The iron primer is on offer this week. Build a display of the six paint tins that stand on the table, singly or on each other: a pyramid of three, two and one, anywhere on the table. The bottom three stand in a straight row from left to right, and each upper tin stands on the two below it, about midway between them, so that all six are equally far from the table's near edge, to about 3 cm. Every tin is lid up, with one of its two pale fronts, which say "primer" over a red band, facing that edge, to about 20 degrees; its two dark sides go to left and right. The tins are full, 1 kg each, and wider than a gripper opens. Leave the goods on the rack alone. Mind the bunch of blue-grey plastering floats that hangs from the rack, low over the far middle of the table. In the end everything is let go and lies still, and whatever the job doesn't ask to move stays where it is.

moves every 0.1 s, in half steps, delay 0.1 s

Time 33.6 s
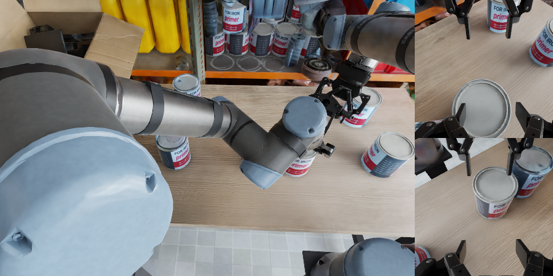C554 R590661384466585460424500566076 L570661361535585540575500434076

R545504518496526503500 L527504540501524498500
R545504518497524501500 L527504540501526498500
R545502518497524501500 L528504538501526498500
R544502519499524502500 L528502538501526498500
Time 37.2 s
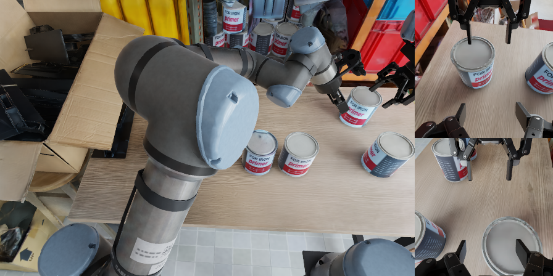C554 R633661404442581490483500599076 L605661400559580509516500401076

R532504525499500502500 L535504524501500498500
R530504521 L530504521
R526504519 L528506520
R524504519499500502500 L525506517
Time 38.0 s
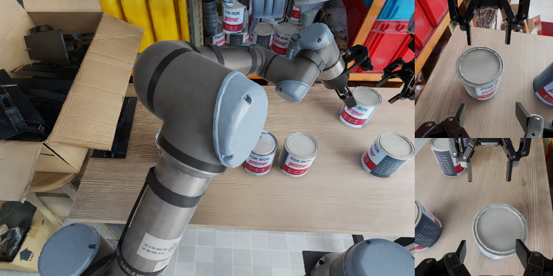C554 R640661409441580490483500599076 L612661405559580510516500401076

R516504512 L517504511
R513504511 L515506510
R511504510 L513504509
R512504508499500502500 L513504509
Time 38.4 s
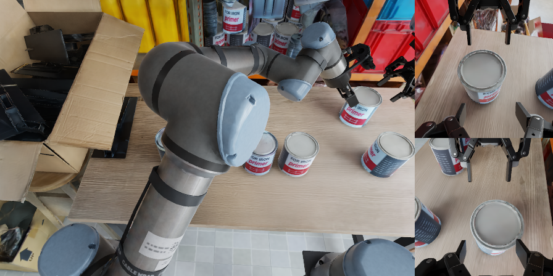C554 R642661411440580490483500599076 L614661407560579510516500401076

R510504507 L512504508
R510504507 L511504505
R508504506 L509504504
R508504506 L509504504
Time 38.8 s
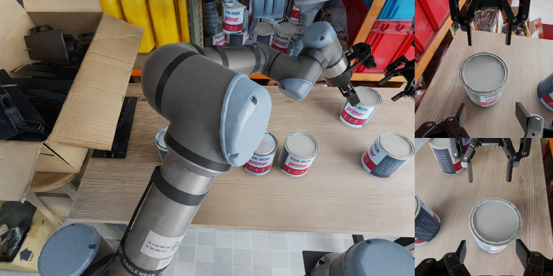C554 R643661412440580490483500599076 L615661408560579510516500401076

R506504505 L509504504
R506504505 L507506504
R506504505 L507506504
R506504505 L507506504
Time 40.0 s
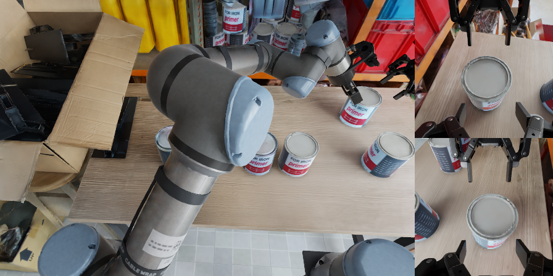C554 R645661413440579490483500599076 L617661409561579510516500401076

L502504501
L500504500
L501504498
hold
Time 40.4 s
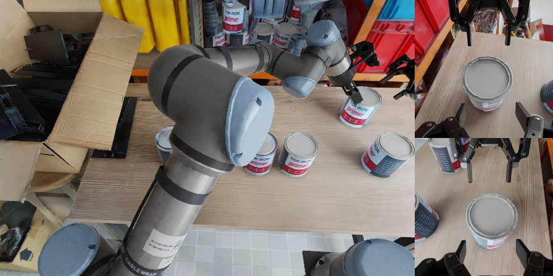C554 R646662414440579490483500599076 L618662410561579510516500401076

hold
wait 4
R497510501 L503510504
R495522502 L506522505
R491532505 L509532509
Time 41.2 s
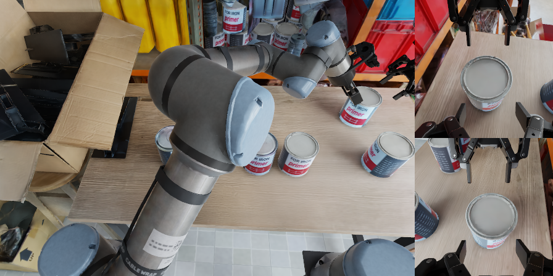C554 R646662414439579490483500599076 L618662409560579509516500401076

R492530503 L509528509
R489534504 L510532507
R488536501 L511534505
R487542500 L513538506
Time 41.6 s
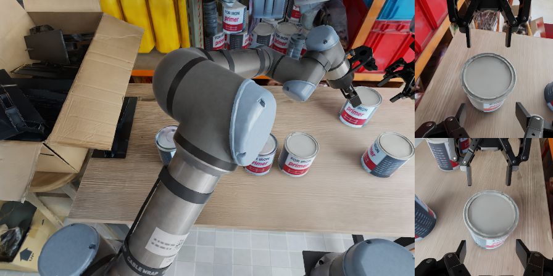C554 R645666414439579490483500599076 L619666410560579509516500401076

R487546500 L513542504
R486548497 L513544504
R487544498 L512542503
R484534497 L516532503
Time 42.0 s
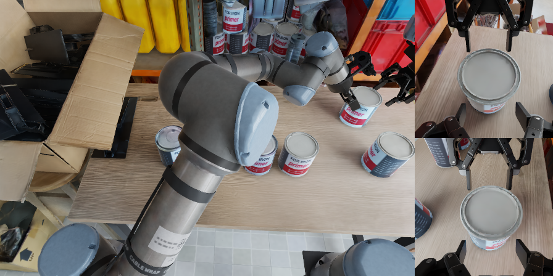C554 R643671414439579490483500599076 L620671411560579509516500401076

R481526497 L518522504
R479516497 L521512503
R479508497 L520506505
R481502497 L517500502
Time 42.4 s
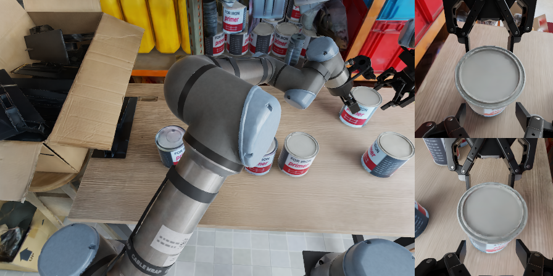C554 R641674414439579490483500599076 L622674411560579509516500401076

R485498499 L513498500
R487496500 L512494499501500498500
R488496501499500502500 L510492498
R488492501 L510488498
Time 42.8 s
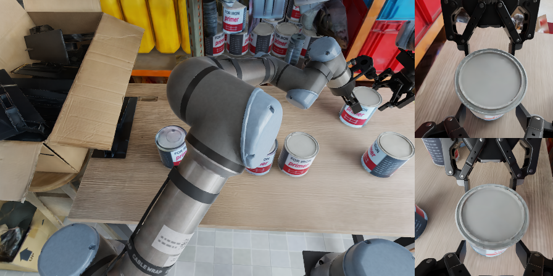C554 R640675413439579490484500599076 L624675411560579510516500401076

R488490501 L510484498502502496500
R488486501 L510480498
R488482501 L507476499
R488476501 L508470497
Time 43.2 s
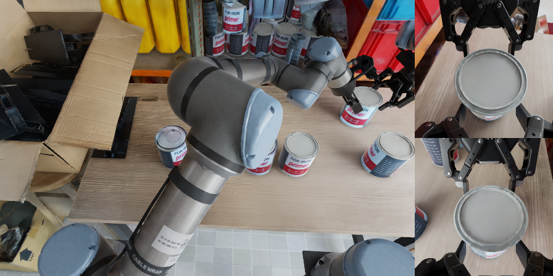C554 R640675413439579490484500599076 L624674411560579510516500401076

R488470501 L508462497
R488462501 L508452497
R488456501 L510446498
R488452501 L510442498
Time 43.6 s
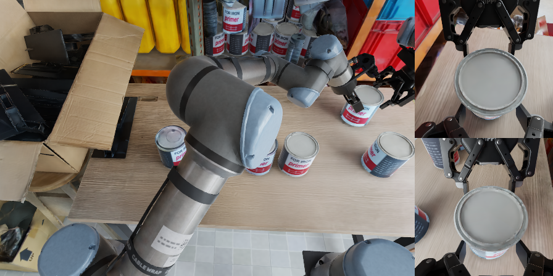C554 R640672413439579489484501599076 L624672411560579510516500401076

R488448501 L510438498
R488456501 L510446498
R488466501 L510456498
R488478501 L510466498
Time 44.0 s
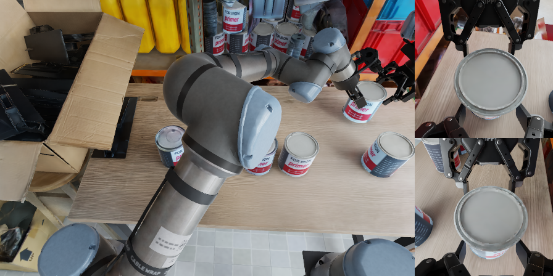C554 R640667413439579490484501599076 L624668411560579509516500401076

R488484501 L510474498
R488490501 L510478498
R488490501 L510480498
R488492501 L510482498
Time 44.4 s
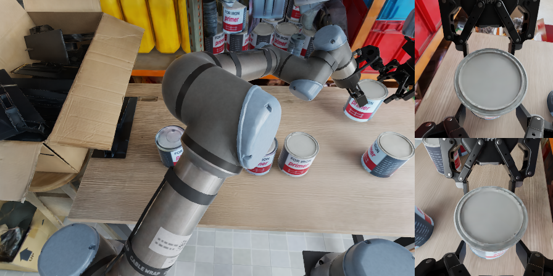C554 R640666413439579490484501599076 L624666411560579509516499401076

R488492501 L510482498
R488494501 L510482498
R488494501 L508482497
R488494501 L508482497
R487494500 L510484498
R488494501 L510484498
R488494501 L508484497
R488494501 L508484497
R488494501 L508484497
R485492499 L506482496
R481490497 L503480495
R474488494501498503500 L496476489502498496500
R469484491501496503500 L489474486
R461480488501494503500 L482470482502496496500
R456478485501492503500 L477468480502494496500
R452476483499492502500 L474466476502494496500
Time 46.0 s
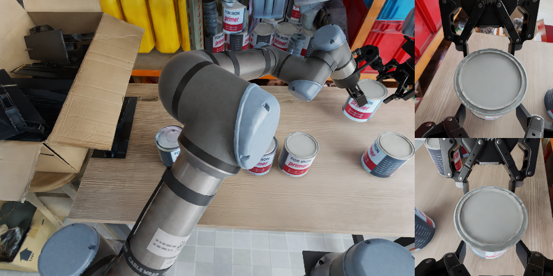C554 R638665412439579489483500598076 L622665410560579510517500401076

R450474480499492502500 L470466474502494496500
R448474479499492502500 L468464473502494496500
R448474479500492500500 L468464473504494497500
R448474479500492500500 L468466473504494497500
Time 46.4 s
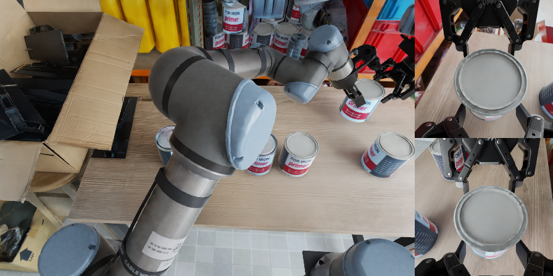C554 R634662410439578487480500598076 L618662407560579512520499402076

R448474479500492500500 L468466473504494497500
R448474479499492502500 L468466473502494496500
R449474477499492502500 L468466473501494498500
R449474477501492503500 L468466473501492498500
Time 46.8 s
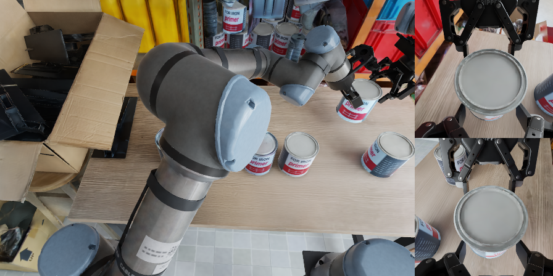C554 R629660407440579485477501597076 L614660404560579514523500403076

R449474477501492503500 L468466475501492498500
R449474477502492501500 L468466475502492496500
R449474477500492500500 L468466475502492496500
R449474477499492502500 L468466475502494496500
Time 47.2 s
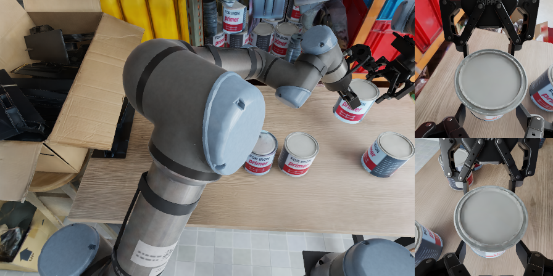C554 R624657405440578483474500596076 L609657401559579516527500404076

R449474477499492502500 L468466475502494496500
R447474476499492502500 L468466475501494498500
R449474477499492502500 L468466475501494498500
R449474477499492502500 L468466475503492499500
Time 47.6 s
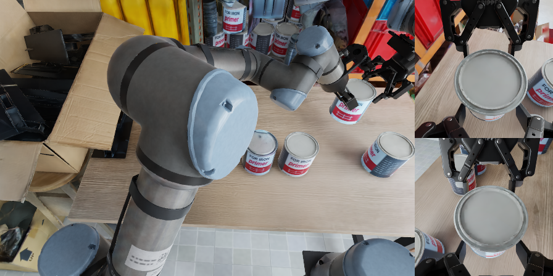C554 R620655402441578481471500596076 L605655398559579518530500404076

R449474477500492500500 L468466475504492497500
R449474477500492500500 L468466475504492497500
R450474475500492500500 L468466475502494496500
R450474475499492502500 L468466475502494496500
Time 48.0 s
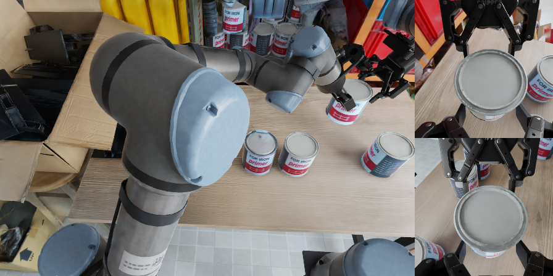C554 R615652400441578480467500595076 L600652395558579520533500406076

R450474475499492502500 L468468475502494496500
R448474474499492502500 L468468475502494496500
R448474474499490502500 L465468476501492498500
R450474475499490502500 L467468477501492498500
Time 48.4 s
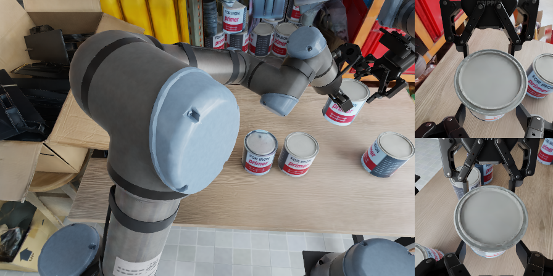C554 R611650397442578478465500594076 L596650392558579522536500407076

R450474475499490502500 L467468477501492498500
R450474475500492500500 L467468477503492499500
R450474475500492500500 L467468477504494497500
R448474474500492500500 L465468476504494497500
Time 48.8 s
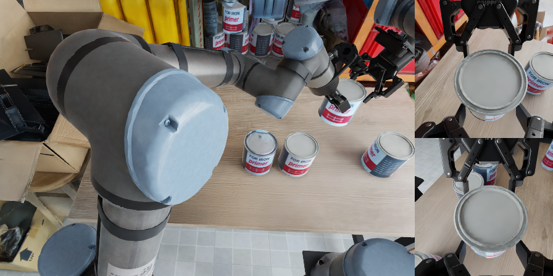C554 R606647395443578476461500592076 L591647389557579524539500408076

R449474473499492502500 L465468476502494496500
R449474473499492502500 L465468476502494496500
R451474474499492502500 L467468477501492498500
R451474474499492502500 L467468477501492498500
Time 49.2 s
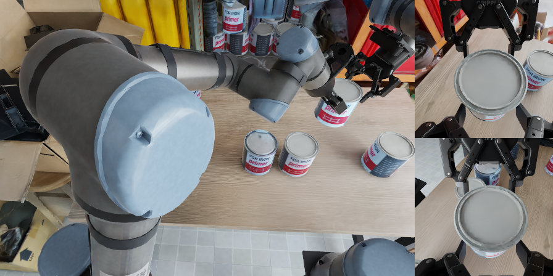C554 R601645392444578474458501591076 L587645386556579525541500409076

R450474475501492503500 L467468477501492498500
R449478473499492502500 L465472476501492498500
R449480473499492502500 L465474476501492498500
R447482472499492502500 L463476475503492499500
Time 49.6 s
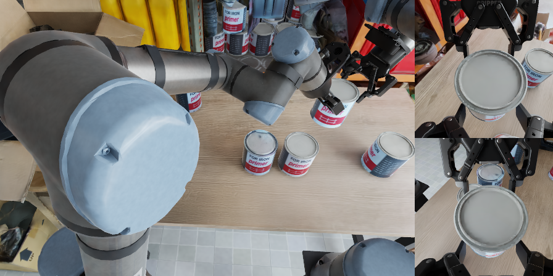C554 R596642390445578472455500589076 L582642383555579527545500410076

R447484472499492502500 L463480475504492497500
R447486472499492502500 L463482475504492497500
R447488472500492500500 L463484475504492497500
R447490472500492500500 L463484475502492496500
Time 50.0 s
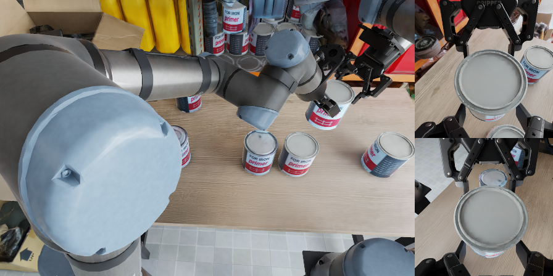C554 R591641387446578470452500588076 L578641380554579529548500412076

R447490472500492500500 L463486475501492498500
R447490472499492502500 L463486475501492498500
R447492472499492502500 L460486476501492498500
R445492471499490502500 L460486476501492498500
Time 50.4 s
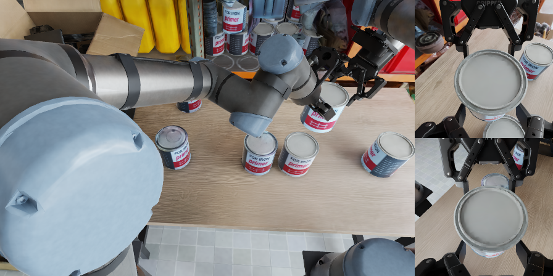C554 R586641384447578468449501586076 L573640376553579531551500414076

R445492471501490503500 L460486476502492496500
R445490471501490503500 L460486476504492497500
R445490471501492503500 L462486477504492497500
R447490472499492502500 L462486477503492499500
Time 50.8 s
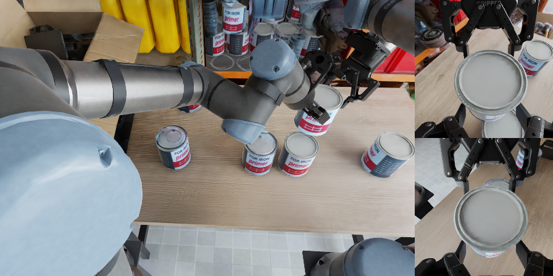C554 R581640381448578466446500584076 L568640373552579533554500416076

R448490470499492502500 L462486477501492498500
R448492470499492502500 L462486477501492498500
R448492470500492500500 L463486475501492498500
R446492469500492500500 L460488476501490498500
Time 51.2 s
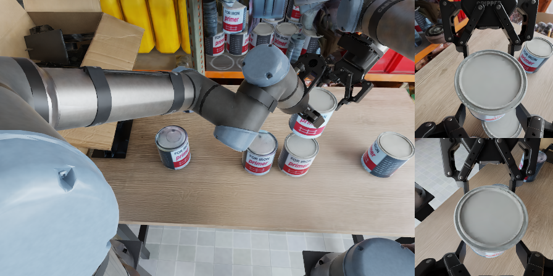C554 R576640379449578465443500582076 L563639370551579535556500417076

R446492469500492500500 L460486476504490497500
R446492469499492502500 L462486477504490497500
R448490470499492502500 L462486477504492497500
R448490470499492502500 L462486477503492499500
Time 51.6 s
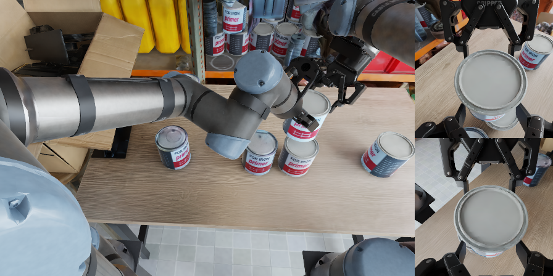C554 R571639376450579463440500580076 L558639367550579537559500420076

R448490470499492502500 L462486477501492498500
R448492470499492502500 L462488477501492498500
R446492469499490502500 L460488476501492498500
R448492470499490502500 L462488477501492498500
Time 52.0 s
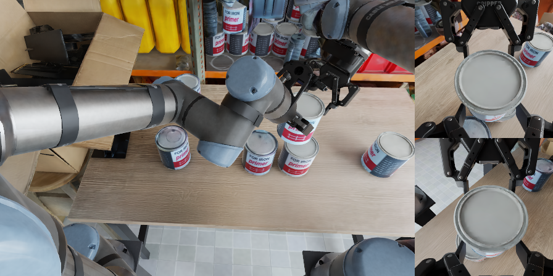C554 R566639373452578461438500578076 L553638363548579538562500422076

R448498470499492502500 L462494477501492498500
R450504471499492502500 L464500478501492498500
R451510469499492502500 L464506478503492499500
R460516476500494500500 L474512485503494499500
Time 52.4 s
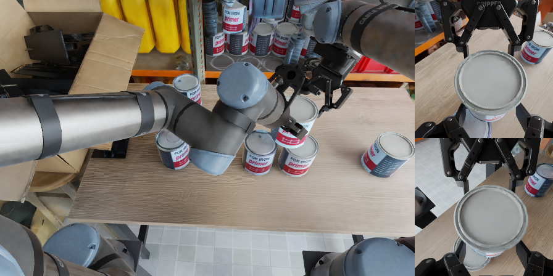C554 R561639370453578459435500576076 L549638360547579540565500424076

R469520481 L482516491504496497500
R478524485 L491520496
R486524488 L497520501
R488524492 L501520503
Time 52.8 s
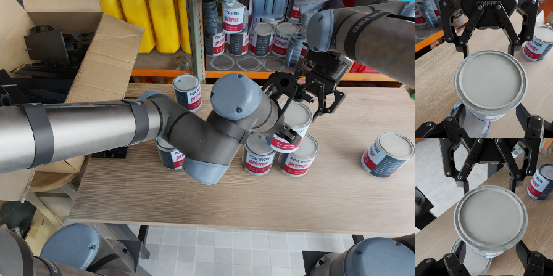C554 R557641369454579459434500575076 L546641358546579541566500425076

R490524493 L502518505
R492522494 L502516505
R492518494 L504512506
R492516494 L504510506
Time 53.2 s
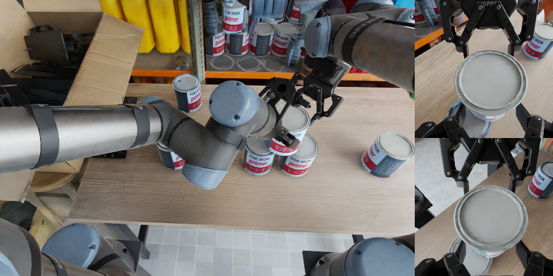C554 R557644368454579459433500575076 L545644358546578541566500425076

R494512495 L504506506
R492508494 L504502506
R492506494 L504500506
R494504495 L503500504
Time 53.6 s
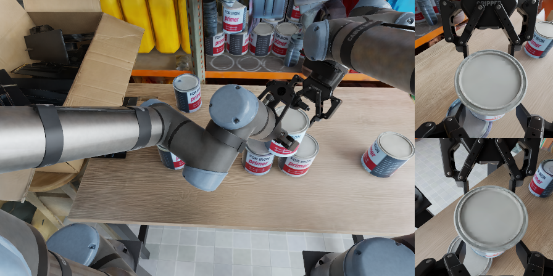C554 R557646368454579459433500575076 L545646358546578541566500425076

R495502497 L503500504500498500500
R498502499 L500502500
R502502501 L496504498
R508498506 L490502493
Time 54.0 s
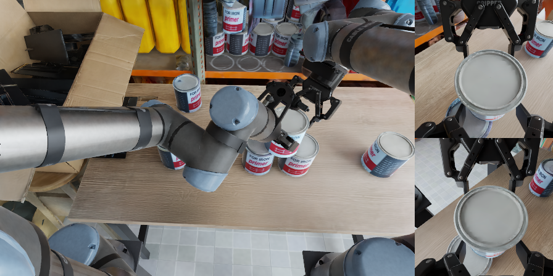C554 R557647368454579459433500575076 L545646358546579541567500425076

R514496512 L484500488499500502500
R515484514 L483486485
R515476514 L484476488
R514466512 L486466488
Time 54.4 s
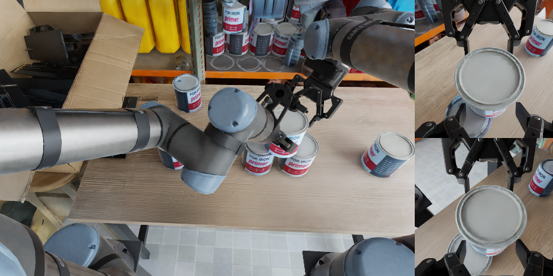C554 R558646369454578458433500575076 L544646357546579541567500426076

R514460512 L487458489
R514456512 L487452491
R513454511 L487450491
R513452511 L487450491
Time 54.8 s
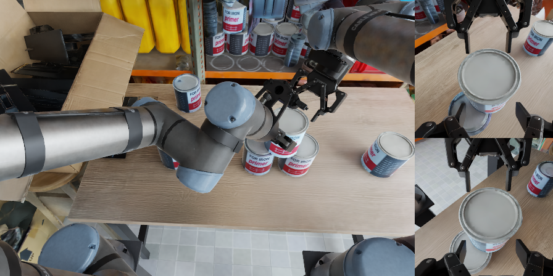C554 R560642371454578458433500575076 L542642355545579541567500425076

R513450511 L487450491
R511460510 L490460493
R508470506 L494470495
R505482503 L496480498
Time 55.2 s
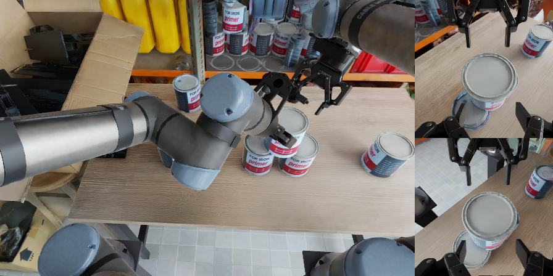C554 R561637372454578458433501575076 L541637354545579541567500425076

R504490502 L498488499
R502494501 L500492500
R500496500 L499496502
hold
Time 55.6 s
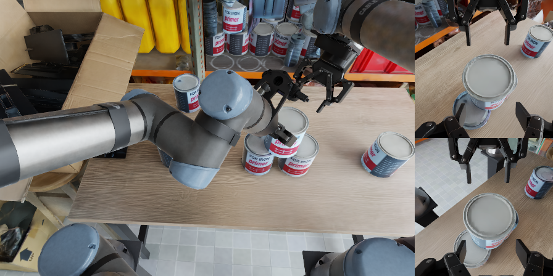C554 R561635372454578458433501575076 L540635354545579541567500425076

hold
hold
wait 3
R494500499503506499500 L490498502500506500500
R487498496503512499500 L478498505500512500500
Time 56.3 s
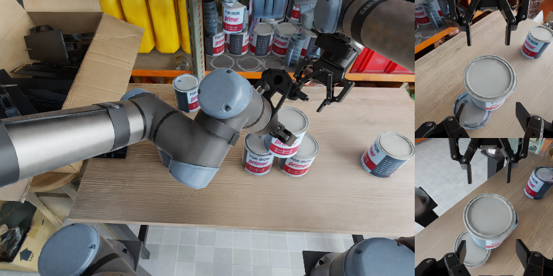C554 R561635372454578459433500575076 L540635354545579541567500425076

R480498495503518499500 L467498508497518501500
R475498492501524498500 L460500509497524501500
R473498491501526498500 L456500512497526501500
R471498490501528498500 L454500511497528501500
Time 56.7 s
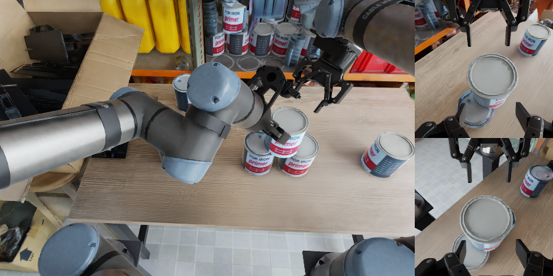C554 R559635372452579463438500579076 L537634355548579538561500421076

R471498490501528498500 L454502513499528502500
R470500490501530498500 L454502513498530504500
R471500490501530498500 L454502513498530504500
R470500490502530496500 L455502514498530504500
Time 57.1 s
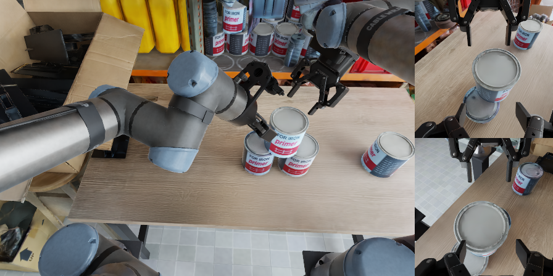C554 R556634371448580469448500586076 L532634357552580531552500414076

R470500488502532496500 L455502514498530504500
R470500488502532496500 L456500516498530504500
R469500487501532498500 L456500516499532502500
R469500487501532498500 L455500518499532502500
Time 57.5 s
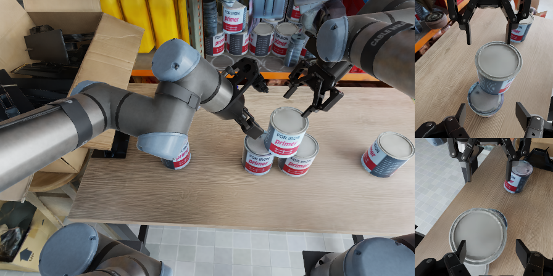C554 R552634369446581476460500592076 L526634359554581524540500408076

R467500486501532498500 L455500518499532502500
R466500488501532498500 L455500518499532502500
R464500487501532498500 L455500518498532504500
R464500487499532497500 L455500518498532504500
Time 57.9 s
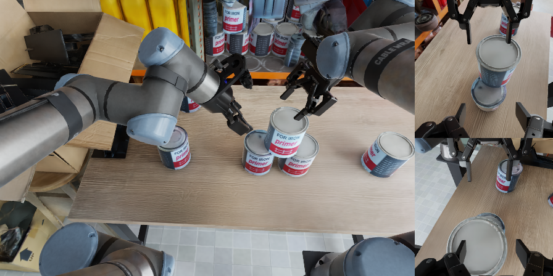C554 R549634368444582484473500596076 L521635361556582516528500404076

R464500487499532497500 L455500518498532504500
R461502488499532497500 L455500518498532504500
R461502488499530497500 L455500518499532502500
R459502489501530498500 L456500516499530502500
